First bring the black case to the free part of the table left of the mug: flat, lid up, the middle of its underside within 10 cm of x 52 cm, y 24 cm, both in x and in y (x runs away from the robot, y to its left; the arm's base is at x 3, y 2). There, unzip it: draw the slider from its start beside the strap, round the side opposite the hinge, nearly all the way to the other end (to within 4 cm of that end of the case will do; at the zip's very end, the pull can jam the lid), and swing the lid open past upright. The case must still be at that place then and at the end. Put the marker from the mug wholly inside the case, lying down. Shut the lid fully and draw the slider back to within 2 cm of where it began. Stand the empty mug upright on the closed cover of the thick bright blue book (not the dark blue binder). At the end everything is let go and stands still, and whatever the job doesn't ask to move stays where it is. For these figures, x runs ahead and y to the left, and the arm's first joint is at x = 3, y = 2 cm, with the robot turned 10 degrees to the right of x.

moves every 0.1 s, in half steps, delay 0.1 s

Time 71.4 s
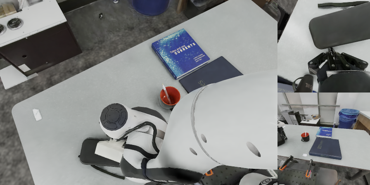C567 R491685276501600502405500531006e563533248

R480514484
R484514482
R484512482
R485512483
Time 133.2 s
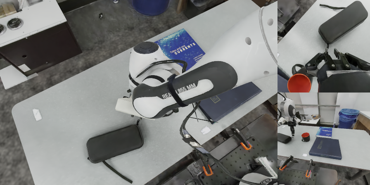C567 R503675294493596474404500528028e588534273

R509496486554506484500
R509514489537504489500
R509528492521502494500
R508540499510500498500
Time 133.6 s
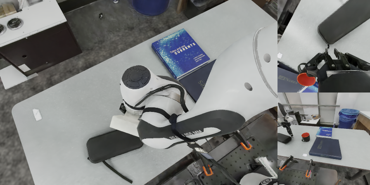C567 R503675291500600498405500532028e581529262

R509540508
R503542505
R498542499
R494544495
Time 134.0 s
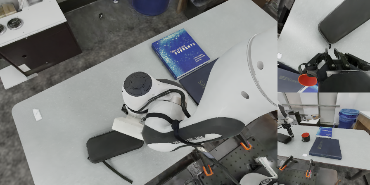C567 R505678293500600501406500533028e580529261

R491544492
R491540492
R489540494
R490540497
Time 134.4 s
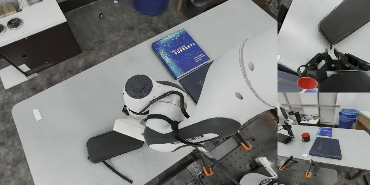C567 R505680293500600501406500533029e579530262

R490536497
R487530497
R487526497
R486524499
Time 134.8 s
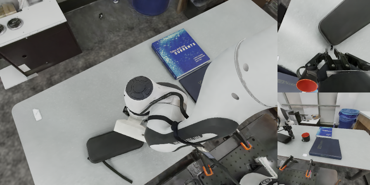C567 R506682292500600501406500533029e578531263

R486524499
R487524497
R488522498
R491516498
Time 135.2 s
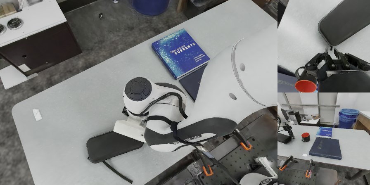C567 R505684292500600501405500532029e577532264

R493508499
hold
hold
R501494498
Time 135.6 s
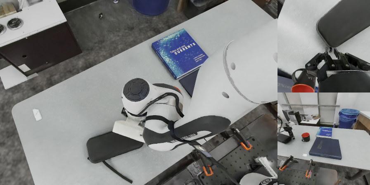C567 R504686292500600500405500531029e576534266

R503494497
R504496498
R504496498
R506496499
